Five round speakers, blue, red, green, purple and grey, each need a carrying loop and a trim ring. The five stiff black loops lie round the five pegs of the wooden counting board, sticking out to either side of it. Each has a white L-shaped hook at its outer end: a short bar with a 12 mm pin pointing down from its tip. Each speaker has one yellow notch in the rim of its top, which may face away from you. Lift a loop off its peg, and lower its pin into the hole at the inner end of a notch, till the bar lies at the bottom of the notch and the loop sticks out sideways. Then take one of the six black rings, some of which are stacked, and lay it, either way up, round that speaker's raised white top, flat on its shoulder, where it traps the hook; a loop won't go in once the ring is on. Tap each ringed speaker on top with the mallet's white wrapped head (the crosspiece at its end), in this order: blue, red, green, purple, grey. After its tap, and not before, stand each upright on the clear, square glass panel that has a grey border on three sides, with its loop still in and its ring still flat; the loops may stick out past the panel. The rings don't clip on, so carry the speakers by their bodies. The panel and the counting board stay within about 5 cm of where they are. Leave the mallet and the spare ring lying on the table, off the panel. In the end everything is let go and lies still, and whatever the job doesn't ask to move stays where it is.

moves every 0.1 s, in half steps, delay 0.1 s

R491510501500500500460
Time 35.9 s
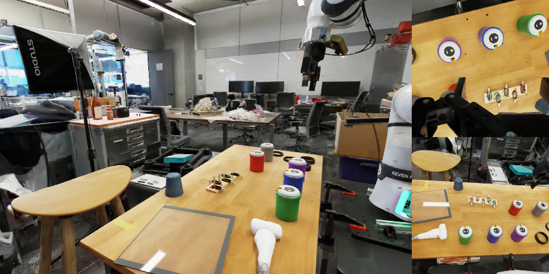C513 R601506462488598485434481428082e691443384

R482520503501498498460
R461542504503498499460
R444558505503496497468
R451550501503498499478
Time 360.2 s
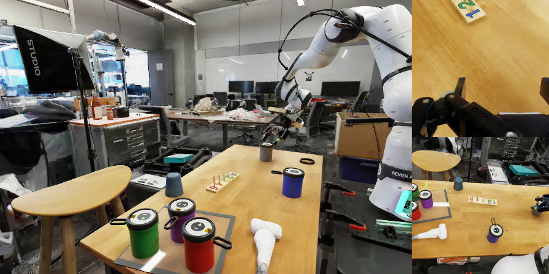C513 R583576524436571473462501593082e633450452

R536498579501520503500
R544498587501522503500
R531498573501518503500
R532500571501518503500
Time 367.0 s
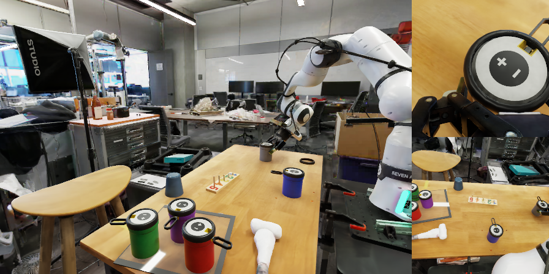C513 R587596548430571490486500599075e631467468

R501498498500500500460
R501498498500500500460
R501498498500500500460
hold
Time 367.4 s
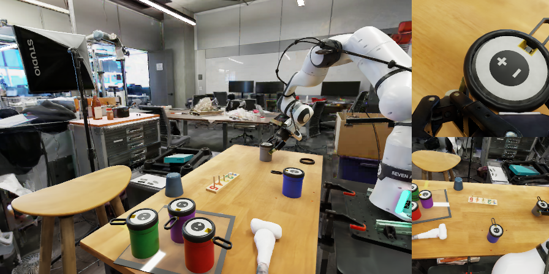C513 R588596548430571490486500599075e631467468

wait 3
R501484498
R499472497
R490446491
R481420481
R461418463500494500490
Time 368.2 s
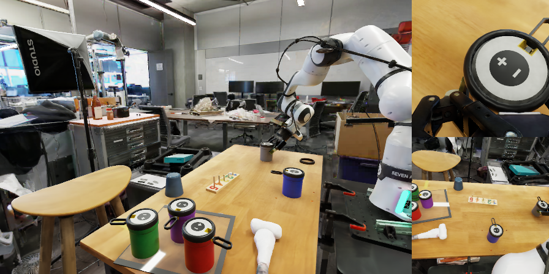C513 R587594547430570490486500599075e631465466

R447424443500492500490
R439438428499490497490
R435452421497490497490
R436460419497490497490
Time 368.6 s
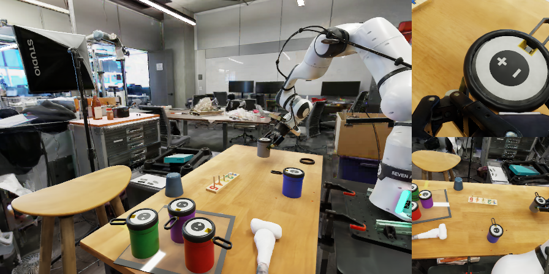C513 R579587538430570488481499598075e630458460

R435462421497490497490
R453464443499494497490
R452462447498494499490
R450460446498494499490
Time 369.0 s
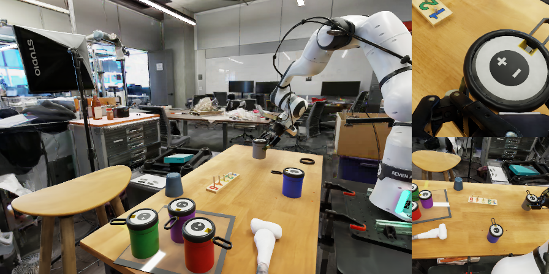C513 R571585527431571484476499597075e628454454

R442458440498494499490
R450460453
R447460450498496499490
R444458446497496501490
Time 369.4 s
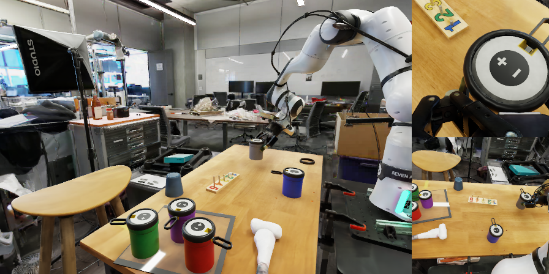C513 R564583518433571481472500596075e627451450

R437456440497494501490
R447460454
R442458452499498502490
R439458449499498502490
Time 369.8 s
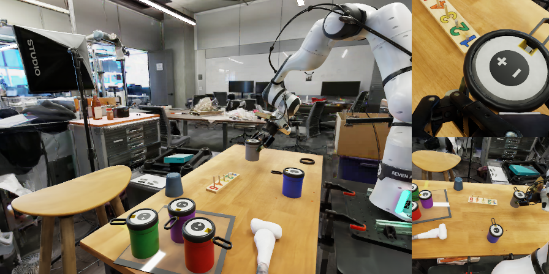C513 R557581508434572477467500594075e626448445

R432456443499496504490
R443458455
R441460454499498504490
R438462451499498502490
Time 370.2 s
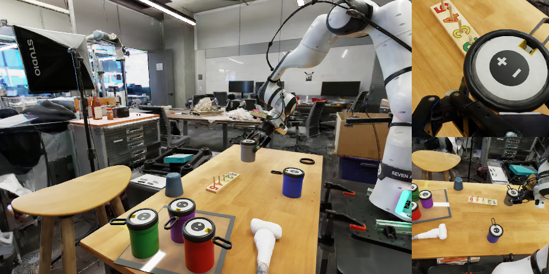C513 R550579499435572475463500593075e625446441

R430462442497496501490
R441464456
R437466453497498503490
R434468450499498504490
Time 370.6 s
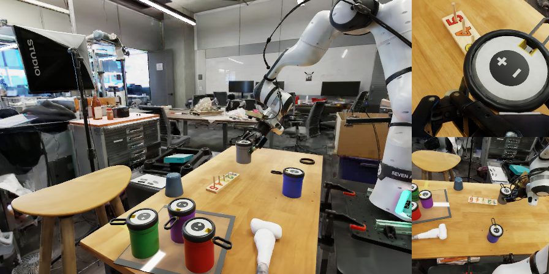C513 R542578490437572472459500591075e624445438

R428470444499498504490
R439472455
R435472452499498504490
R434470450497498503490
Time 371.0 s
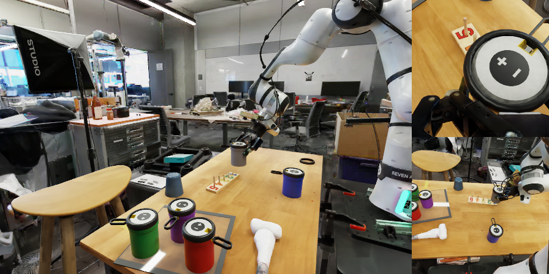C513 R536578481437572470457500590075e622445435

R426470443497496503490
R436470457
R433470454499498504490
R428470450499498504490
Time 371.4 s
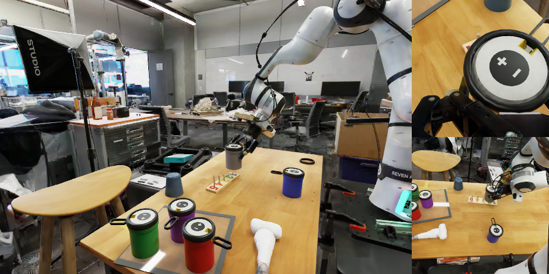C513 R529578472439572467453500588075e620445433

R419470443497496503490
R430470457
R423470457497498503490
R418470455498498506490
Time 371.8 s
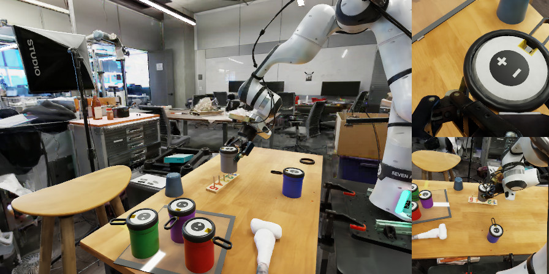C513 R523578463441573465449500586075e618445430

R409470448496498505490
R420474460
R417478459497498503490
R411482455497498503490
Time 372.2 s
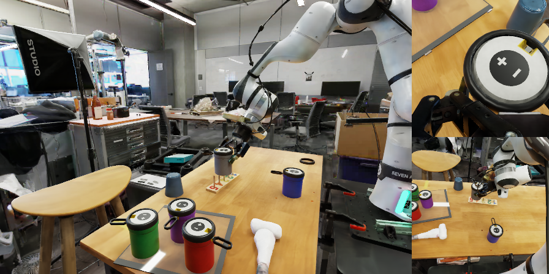C513 R515576453442572463446500584075e616445428

R403484448497496503490
R414486460
R411490455496498505490
R408494454494498505490
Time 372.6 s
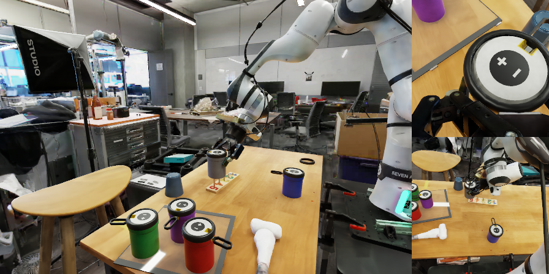C513 R509576445443573461443499582075e613446426

R402496446494498505490
R412496460
R409500455495498503490
R406504451495498503490
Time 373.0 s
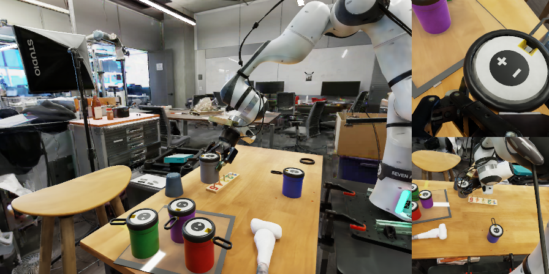C513 R501578435445572458439499580075e608449425

R400506445495496503490
R411504457
R410508453497498503490
R409510450497496503490
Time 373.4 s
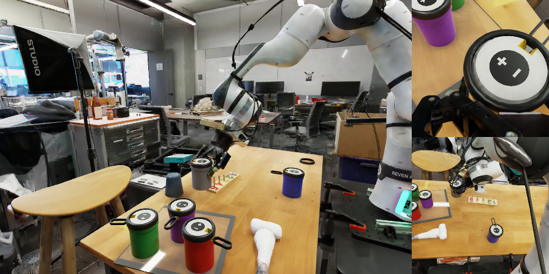C513 R494580428446572457437500578075e604452424

R401512441497496503490
R413506456
R411508451496496501490
R409510448496494501490
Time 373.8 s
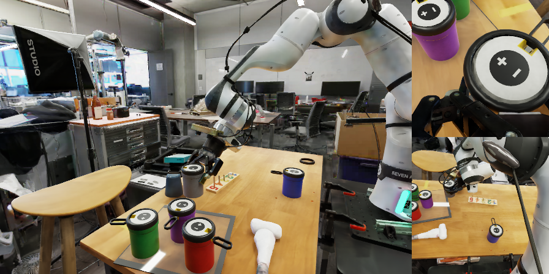C513 R486583418448572455434499575075e598457422

R411510451496496501490
R411516451495496503490
R416520454497496501490
R424520463
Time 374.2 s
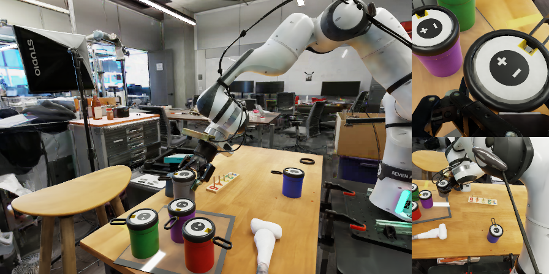C513 R479586410449572452431500573075e594462420

R433524474497498501490
R441524481
R449522490
R453518496
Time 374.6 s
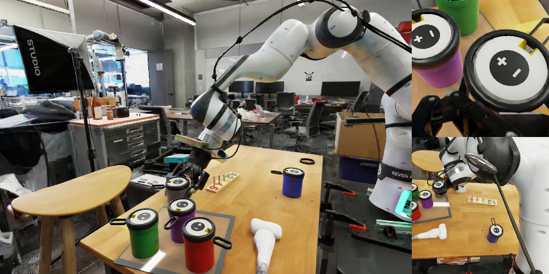C513 R476590407450572452430500572075e591465420

R457514497
R459506497
R459506496
R461506496
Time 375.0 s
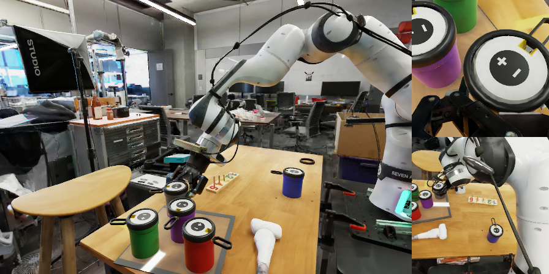C513 R475593407450572452431500572075e589468420

R461508496
R463510497
R463504497
R463500497
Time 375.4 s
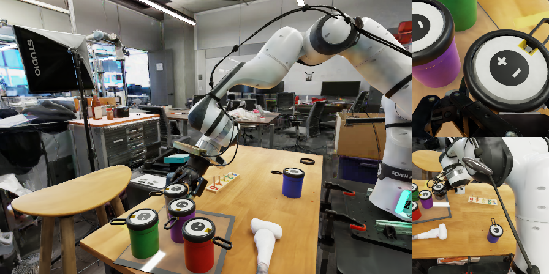C513 R475595407451572452431501572075e588469420

R463498497
R465498497
R465498497
R467498498
R469498499
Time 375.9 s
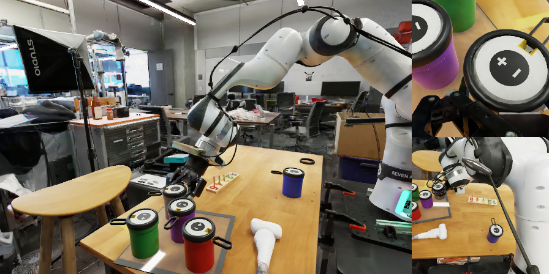C513 R473595407450572452431500572075e587471420

R477498499
R485498500
R494498498
hold
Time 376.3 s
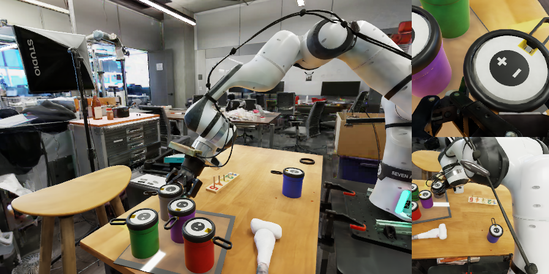C513 R470595407449571452431499572075e586472420

R504498499
R504498499
R504498499
R504498499
R504498499
R504498499
R504498499
R504498499
R504498501
R504498501
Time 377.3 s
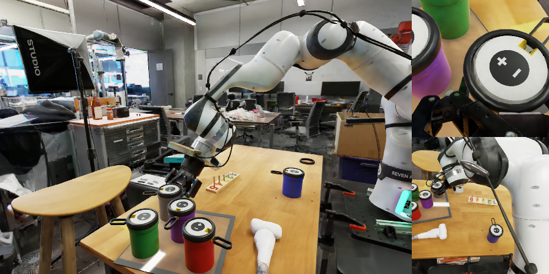C513 R470595407449571451431500572075e586472420

R504498501500500500514
R504498501500500500508
R504498501500500500508
R504498501
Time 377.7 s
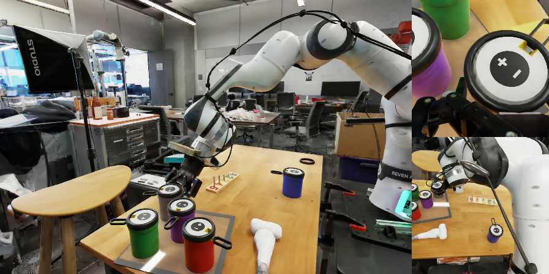C513 R469594406449571451431500572082e586472420

R508504502
R508510502
R510510503
R508508501
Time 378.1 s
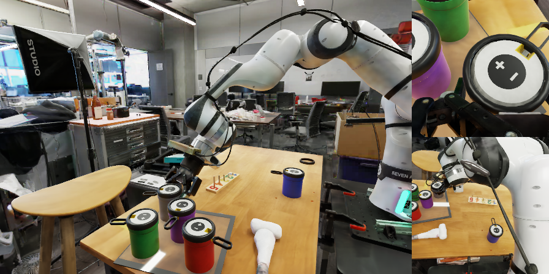C513 R470594407449571451431500572082e586472420

R504506499
hold
hold
R506494508
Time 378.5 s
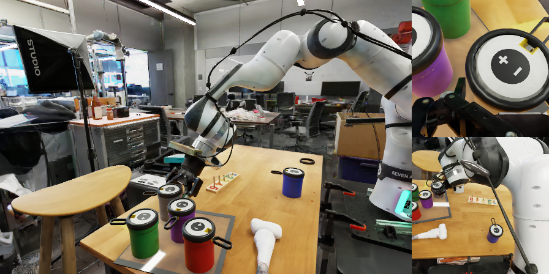C513 R471595407449571451431500572082e587471421

R514490515
R532472531
R546454542
R563424552
R577402556
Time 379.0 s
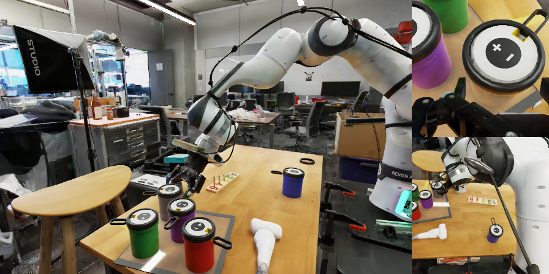C513 R476590414449571451432501573082e591466422

R592414548501500503500
R604436537
R611458527502500501500
R584476512
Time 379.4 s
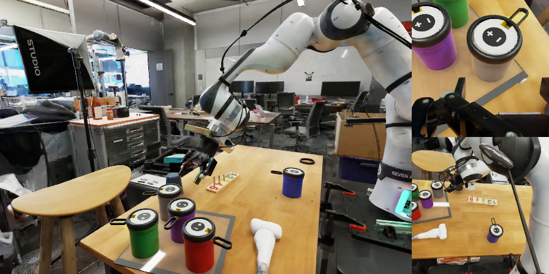C513 R488581421448571452433501574082e600456424

R580484511502502501500
R582486513
R591486518501502503500
R570484516
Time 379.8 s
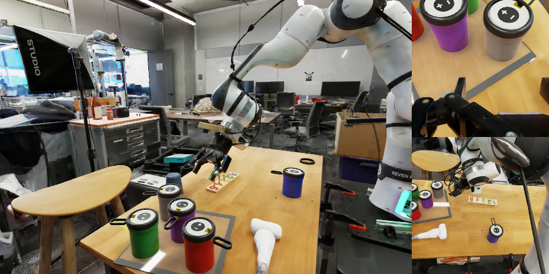C513 R499581423449572453434502575082e606451423

R572480517501502504500
R576480518502504507500
R586480521502504507500
R569482515503502505500
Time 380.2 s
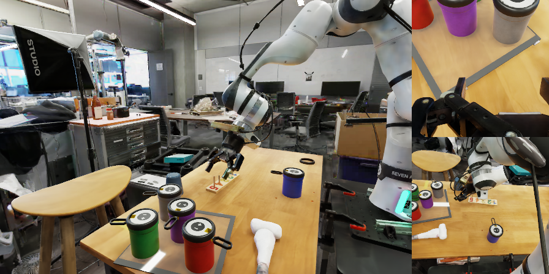C513 R512581426447572454436502577082e612446423

R570480518503502505500
R572478519503502505500
R581480522503504505500
R564480518503502505500
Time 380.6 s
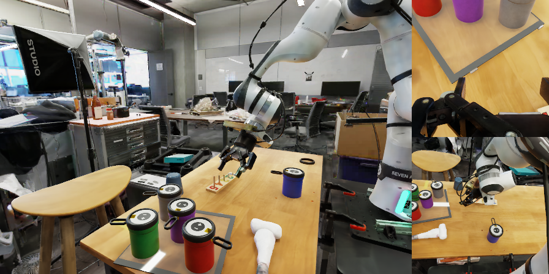C513 R522580429447572455438503578082e618442422

R567478519502502507500
R571478520502504507500
R581480523502504507500
R561480519502502507500
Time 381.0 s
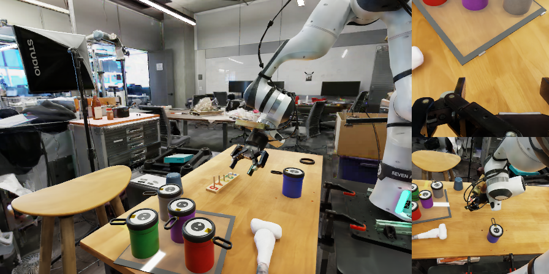C513 R533580432446572456439503579082e624439421

R565478521504502508500
R569478522505504506500
R580480525505504506500
R560480521505502506500
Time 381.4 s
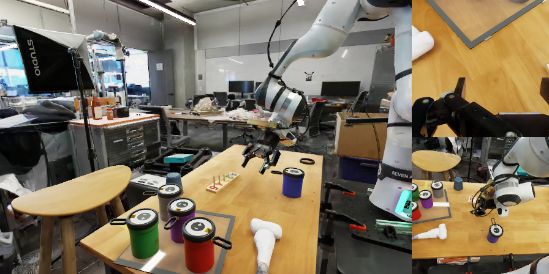C513 R544579435445571457441503581082e630437419

R564478522505502506500
R570478524505502506500
R581480528505502504500
R564480524505500504500
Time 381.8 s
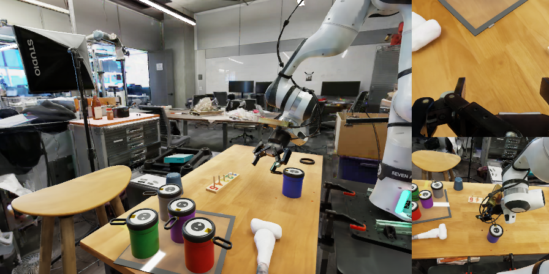C513 R555579438443571459444503583082e636435418

R566480525505500506500
R571480527505500506500
R583482530505500504500
R565484527507500504500
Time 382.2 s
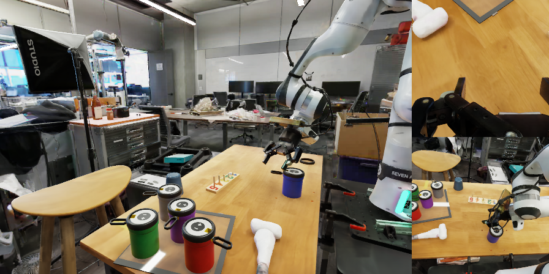C513 R568578441442571460446503584082e643433416

R565482527507500504500
R569484528507500504500
R580484532505500504500
R562484530506500506500
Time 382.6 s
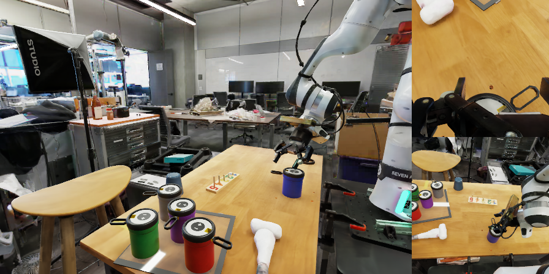C513 R579578444441571461447504585082e648432414

R562486530506502506500
R558490529507502504500
R556494528508500502500
R550494528508500502500
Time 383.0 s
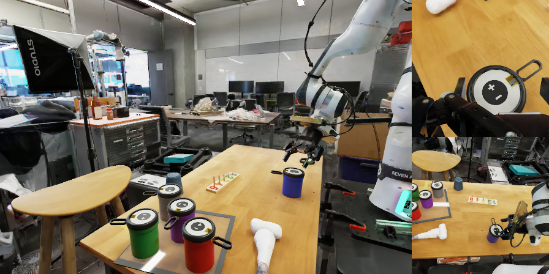C513 R587578445440571462449503586082e652432413

R538492527507498504500
R529494526507498504500
R526496525508498502500
R522498524508498502500
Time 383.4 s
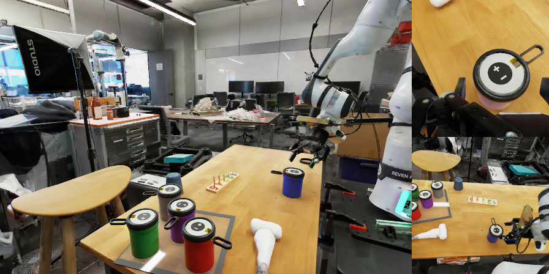C513 R593579447439570463450503587082e654432413

R520498523508498502500
R520500523506498502500
R519500525506498502500
R519502525506498502500
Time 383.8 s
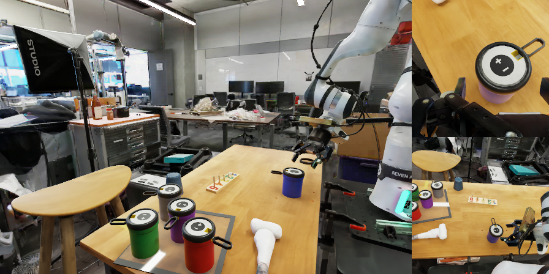C513 R595579447439570463451503587082e654432413

R516502524506498502500
R512502523506498502500
R508500521506496500500
R506500521506496500500
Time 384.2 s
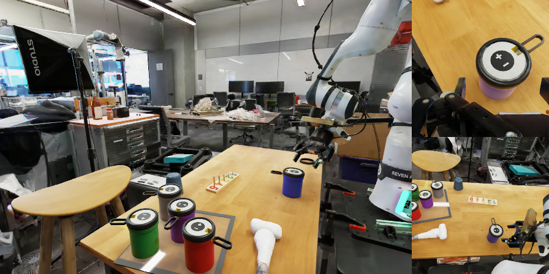C513 R596579448438570464451502587082e655432413

R506500521506496500500
R506500521506496500500
R504500520506498500500
R500500519
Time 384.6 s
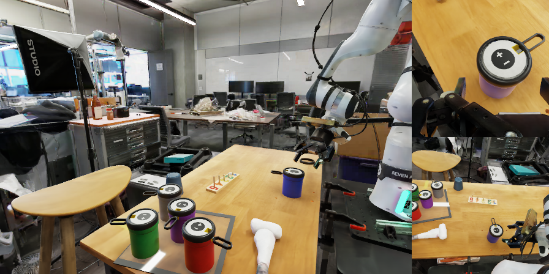C513 R597579449438570464450501587082e655432413

R500500515
R499502510
R501504504
R501504503
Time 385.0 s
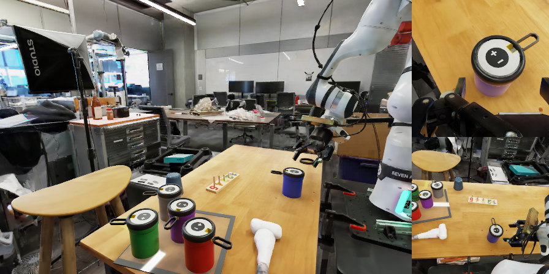C513 R597579450438570465450500587082e655432413

R502504501
hold
hold
hold
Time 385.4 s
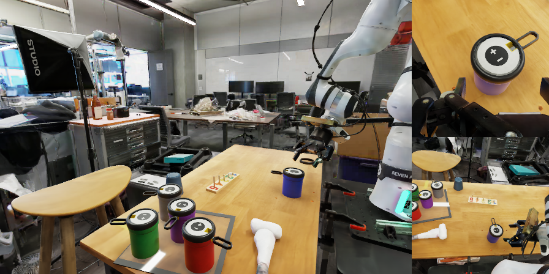C513 R597579450439571465450500587082e654432414

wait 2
R496512499
R495522496
R491536495
R487546496
R480552496
R478556495
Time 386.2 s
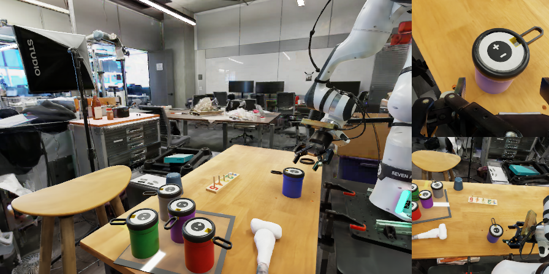C513 R597585450438571465450499587082e649433420

R471554491
R466550487
R465544485
R465538485
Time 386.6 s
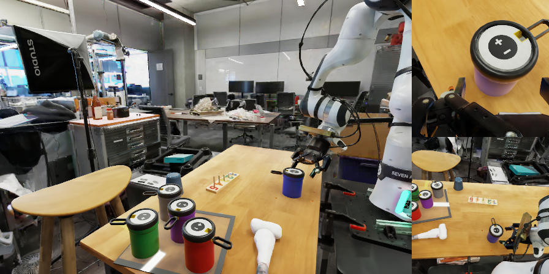C513 R594591448439571465450500586082e642435426

R472528489
R478520491
R479514493
R479512493
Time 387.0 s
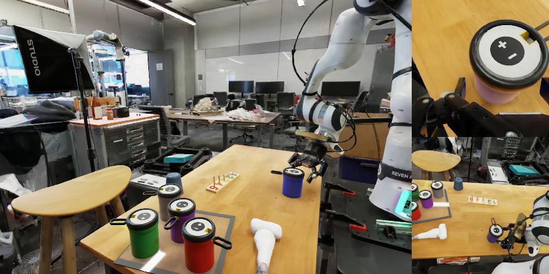C513 R591594446439571464449500586082e637437430

R478510491
R478510491
R478508489
R478508489
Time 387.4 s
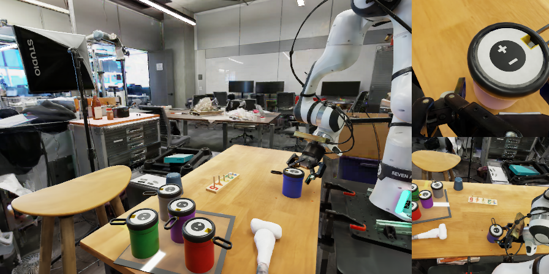C513 R589595445439571464449500586082e636438430

R478508489
R482506492
R487504494
R490504497
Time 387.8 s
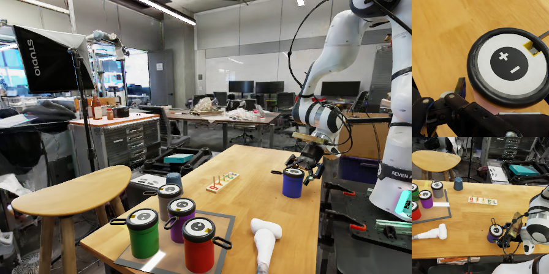C513 R587595445439571464449500586082e635438430

R490502497
R490502497
R492502498
R493502496
R497502497
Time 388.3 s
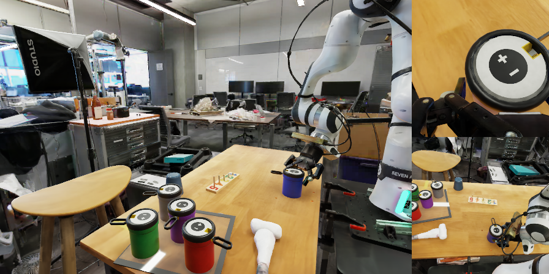C513 R586596444439571465450500587082e634438430

hold
hold
hold
hold
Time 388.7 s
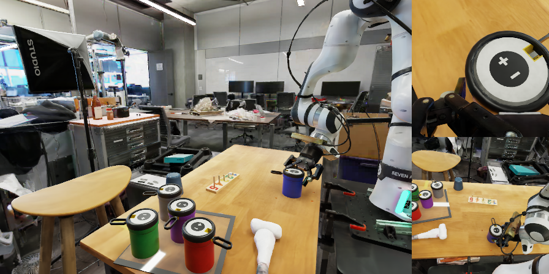C513 R586596444439571465450500587082e634438430

R500500500500500500460
R500500500500500500460
R500500500500500500460
R500500500500500500460
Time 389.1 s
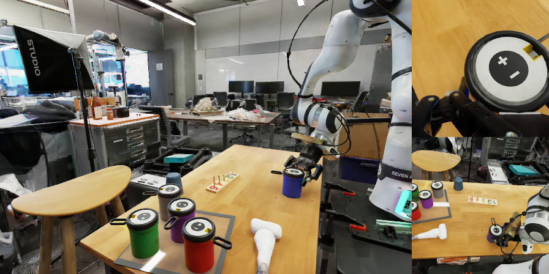C513 R586596444439571465450500587075e634438430

R500500500500500500460
R500500500500500500460
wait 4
R500486500
R501474498
R488448492
R476424484500498500490
